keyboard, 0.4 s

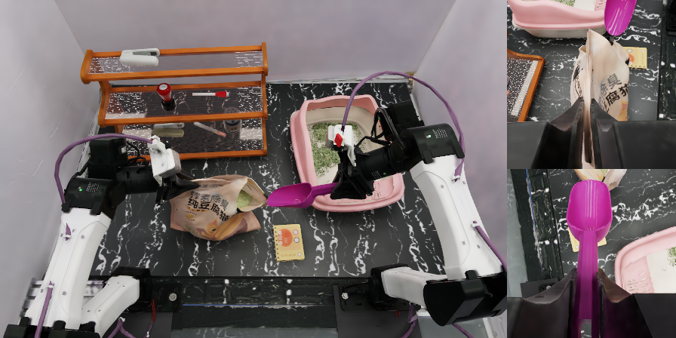R 172 673 348, -77 63 4, 17 15 97, 20. L -140 674 366, 92 31 26, 23 11 -97, 7. Camera 934, -1 86 51, 100 1 0

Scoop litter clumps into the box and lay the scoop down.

R> x20 L> f1 x7
